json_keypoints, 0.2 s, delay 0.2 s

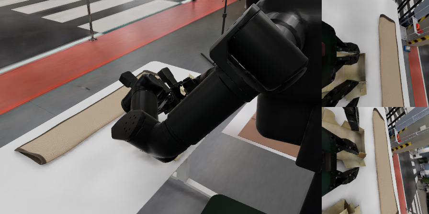R 480 -108 23, 74 10 -67, -3 -98 -17, 52. L 485 35 39, 51 11 -85, -4 -99 -15, 2. Camera -95 757 737, 43 -73 -54, -86 -51 0
{"right": {"points": [391.1, -119.7, 102.7, 480.6, -72.6, 28.8, 478.6, -143.5, 16.3]}, "left": {"points": [423.5, 21.8, 141.3, 484.4, 24.3, 37.3, 485.4, 45.9, 40.7]}}

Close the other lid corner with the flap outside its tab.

{"right": {"points": [389.7, -89.9, 114.3, 479.5, -72.1, 34.7, 479.6, -107.2, 34.7]}, "left": {"points": [423.1, 20.8, 141.4, 483.9, 23.7, 37.5, 484.8, 43.5, 40.5]}}
